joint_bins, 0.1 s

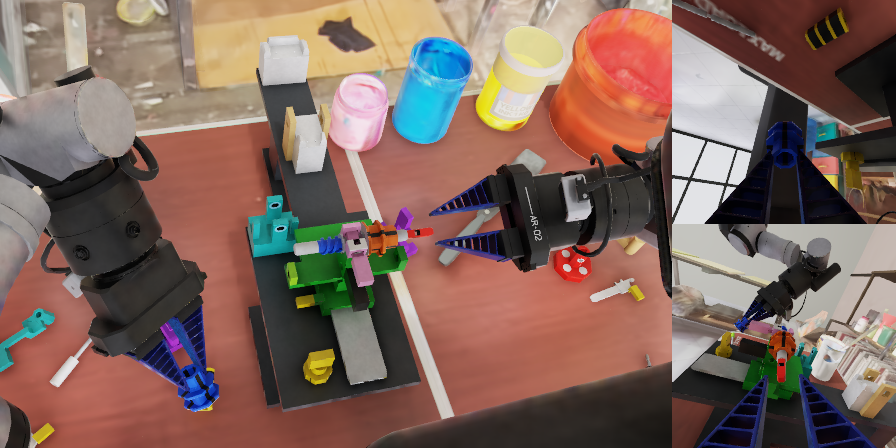R joints -35 -50 43 -60 -157 77 131, 368 -111 242, 4 100 -1, 94 -3 34, 32. L joints -53 45 -39 -70 92 109 19, 285 188 180, -53 -26 -81, 59 -79 -14, 23. Camera 38 198 856, 49 -26 -83, -28 -95 14

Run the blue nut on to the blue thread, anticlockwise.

128 128 128 128 128 128 128 81 126 132 120 135 147 118 109 0
